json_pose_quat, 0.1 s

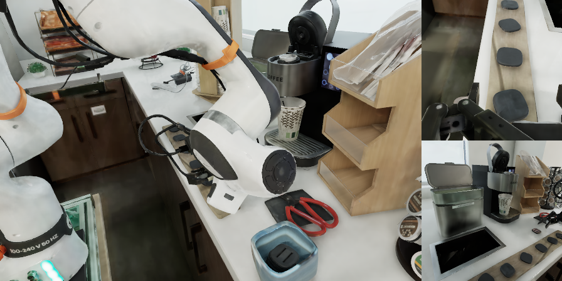R 413 4 59, -2 86 -51, 100 4 3, 84. Camera 206 -551 478, 32 81 -49, 91 -42 -9
{"arm": {"position": [0.413, 0.004, 0.059], "rotation": [0.346, -0.598, -0.631, -0.352], "gripper": 0.084}}

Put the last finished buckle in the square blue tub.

{"arm": {"position": [0.407, -0.021, 0.074], "rotation": [0.233, -0.588, -0.737, -0.238]}}
